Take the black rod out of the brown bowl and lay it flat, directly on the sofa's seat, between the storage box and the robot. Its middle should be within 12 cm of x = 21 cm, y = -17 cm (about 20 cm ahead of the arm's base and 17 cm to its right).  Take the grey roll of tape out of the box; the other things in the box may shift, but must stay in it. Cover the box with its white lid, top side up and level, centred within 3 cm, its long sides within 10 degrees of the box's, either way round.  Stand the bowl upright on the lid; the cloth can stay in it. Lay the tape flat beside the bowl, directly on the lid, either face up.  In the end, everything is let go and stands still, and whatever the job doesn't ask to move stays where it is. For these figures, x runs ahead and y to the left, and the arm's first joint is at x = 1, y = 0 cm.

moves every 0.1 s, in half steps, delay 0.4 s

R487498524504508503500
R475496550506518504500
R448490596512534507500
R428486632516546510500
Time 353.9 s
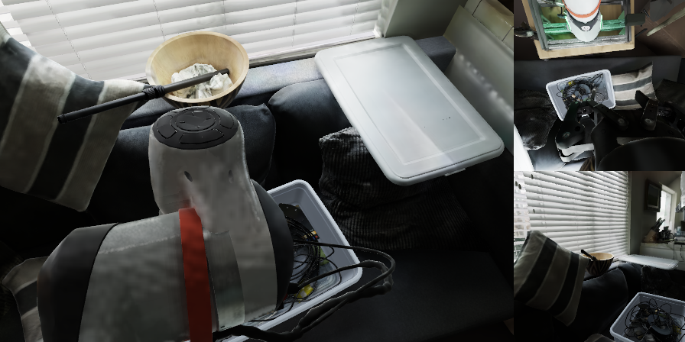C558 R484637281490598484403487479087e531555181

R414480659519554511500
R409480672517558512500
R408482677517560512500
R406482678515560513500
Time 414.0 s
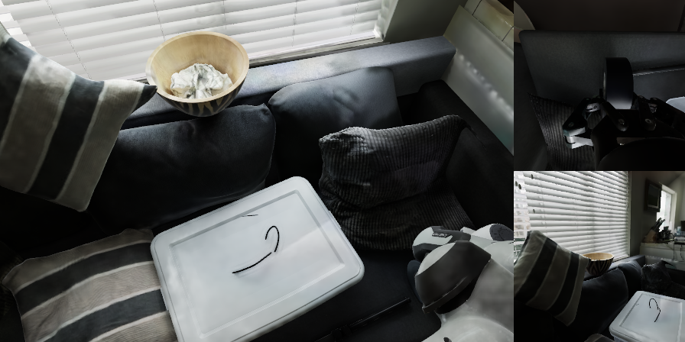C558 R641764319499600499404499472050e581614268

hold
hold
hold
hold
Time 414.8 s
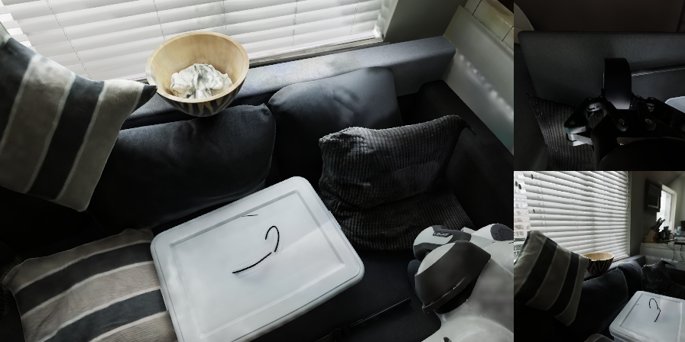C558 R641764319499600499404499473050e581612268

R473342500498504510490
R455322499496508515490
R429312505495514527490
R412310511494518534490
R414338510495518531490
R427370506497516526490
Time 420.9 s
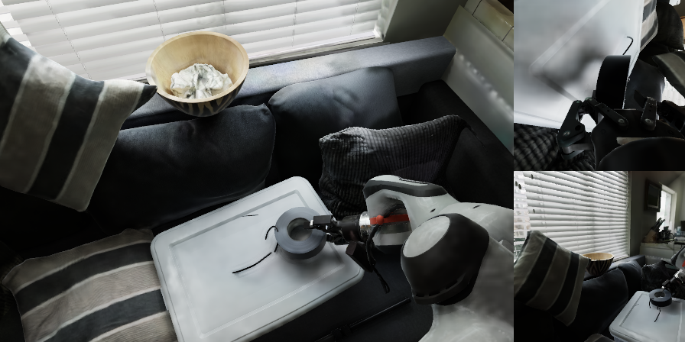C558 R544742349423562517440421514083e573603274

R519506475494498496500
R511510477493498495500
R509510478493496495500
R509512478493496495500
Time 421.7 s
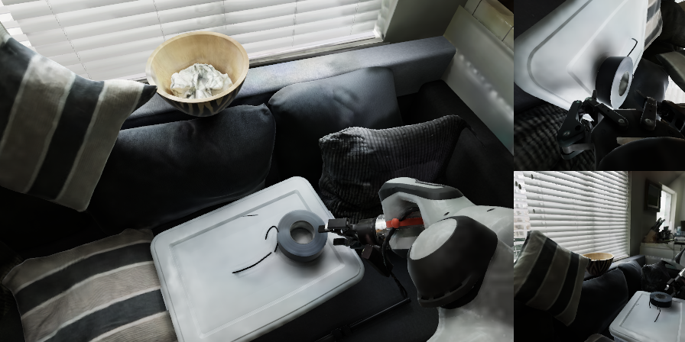C558 R554741345425564517438423515083e574601272

hold
hold
hold
hold
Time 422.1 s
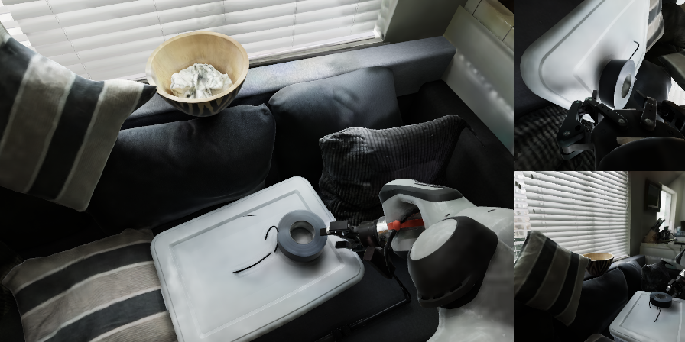C558 R555742344426565516437424517083e574601272

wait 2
R503470501
R506442499
R506388504501502497500
R503342507499504498500
R478318524497514493500
R452310539495522489500
R422318551493530486500
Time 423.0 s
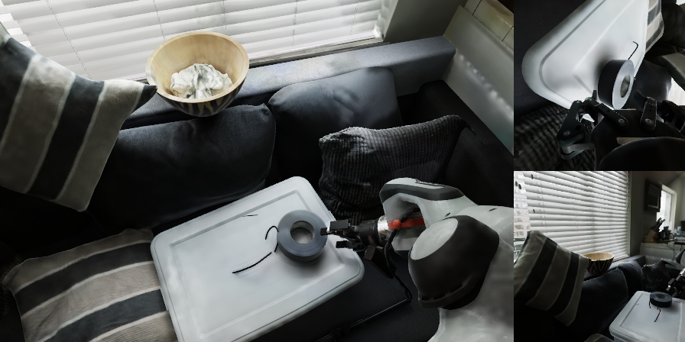C558 R555740344426566515436425517083e573598271

R406332558492534479500
R401344561491536476500
R400348564490536474500
R402348565491538476500
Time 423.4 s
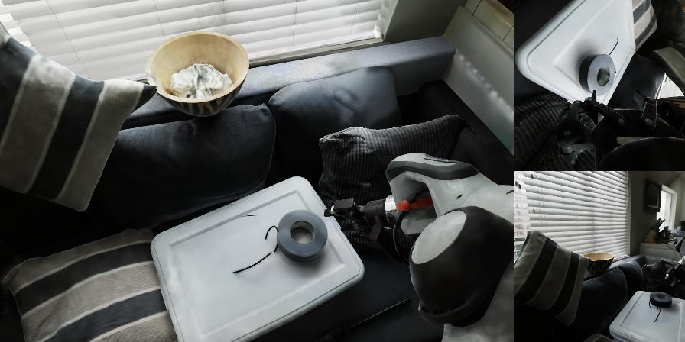C558 R552712351430569519435428524083e563579266

R408348566491540476500
R410356572491540477500
R410366576492540479500
R406388585491536482500
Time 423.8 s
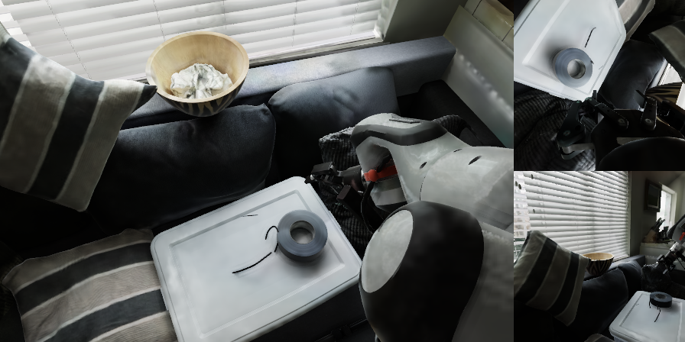C558 R539693361441577525432436536083e548563262

R404406595492536484500
R397428614494534487494
R394446631494534492494
R390468646496532495491
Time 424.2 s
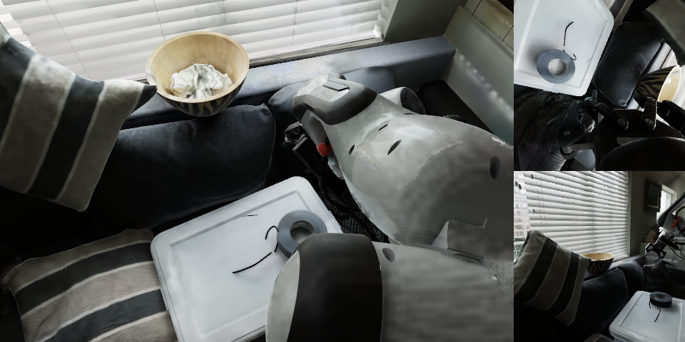C558 R522668374458585531434448554083e531554256

R386488661495532498500
R384506671496532500492e464588633
R383518678494532501500e451606643
R403522653494524501495
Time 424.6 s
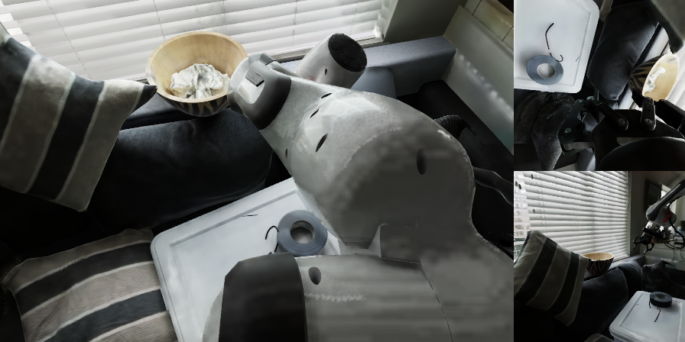C558 R507657385470589533438455564077e524553257

R424524629494518501500
R461522590496512500500
R489518561496508500500
R504514540
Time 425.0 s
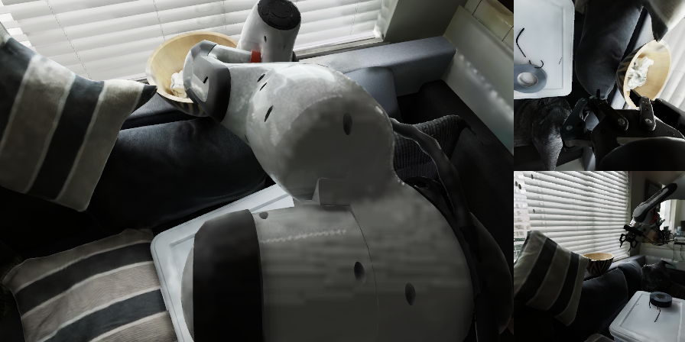C558 R489654404477590536448457574068e518560269

R507512528
R505512520
R501512517
R499512516
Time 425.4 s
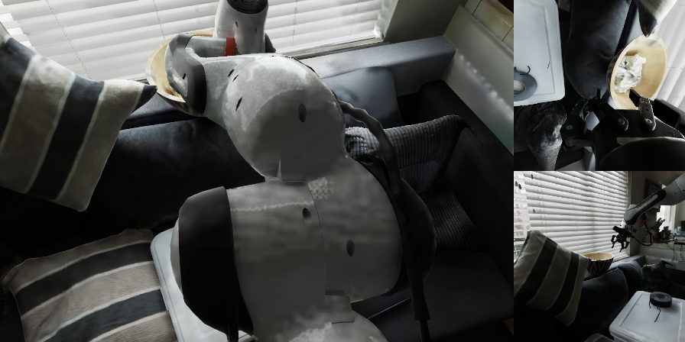C558 R481655415479591537453458578067e514568278

R498506514
R498502510
R500498504
R500496500
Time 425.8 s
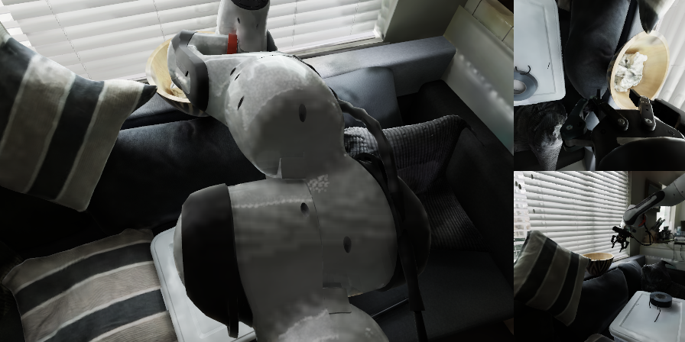C558 R482657417480591535454459579067e514570280

R501496497
R503496496
R502498495
R502498495
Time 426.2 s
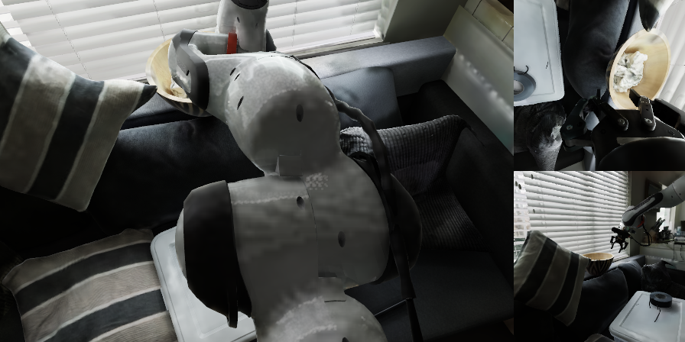C558 R481657418479591536454459579067e514572281

R502498495
R502498495
R502498495
R502498495
R495524503
R487548511
R476594525
R466634541
R465634552
R468620558505500502500
R479574552508500503500
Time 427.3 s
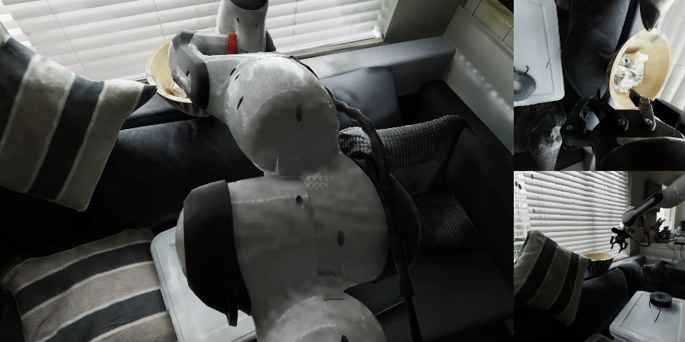C558 R481661418480592534453460579067e513574283

R488534544508502503500
R495508536507502501500
R498496528505502502500
R498498523
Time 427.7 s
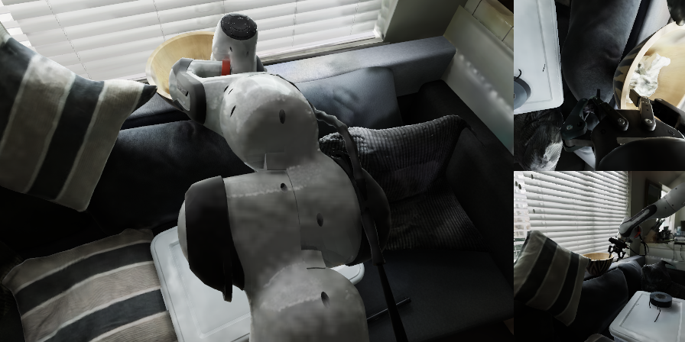C558 R476680421480592533453461579067e511582289

R495502518
R496508515503500501460
R496508511503500501460
R499506507503500501460
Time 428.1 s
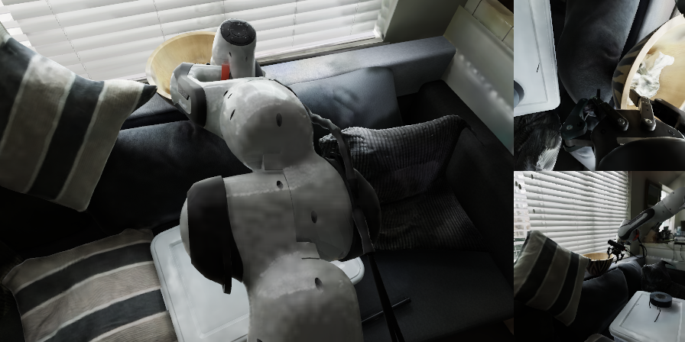C558 R476680424479592534453460579067e511586291

R500502504503500501460
R501498502502500499460
R500496500500500500464
R501496497500500500473
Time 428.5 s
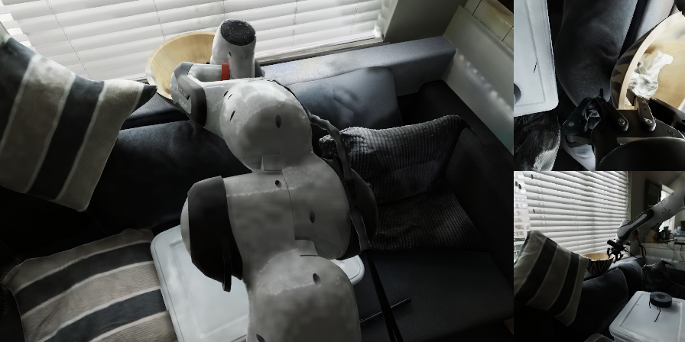C558 R476681425479591535454459579047e511587292

R503500496500500500481
R502500495500500500486
R502500495500500500486
R502500495500500500486
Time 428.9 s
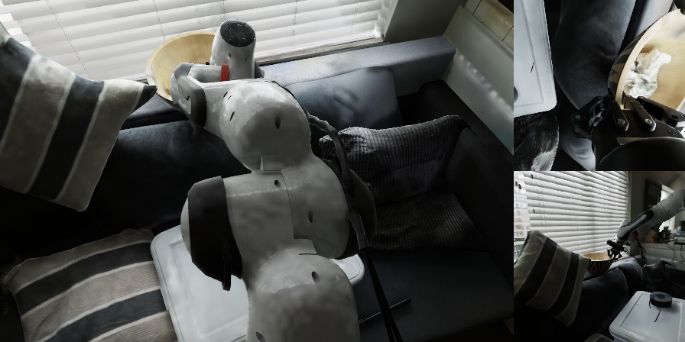C558 R475680426479591536454458578017e510587292

R502500495
R502500495
R502500495
R502500495
R510494497
R518488500
R534472506
R551456509
R566428504
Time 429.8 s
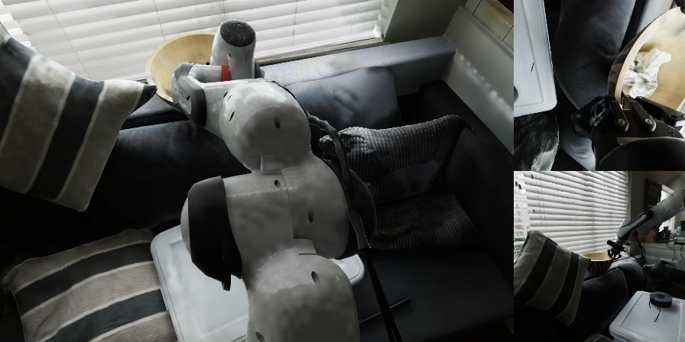C558 R476681426479591536454458578015e510587292

R575400499
R575380480501494502490
R564362463504490503490
R551356436504484505490
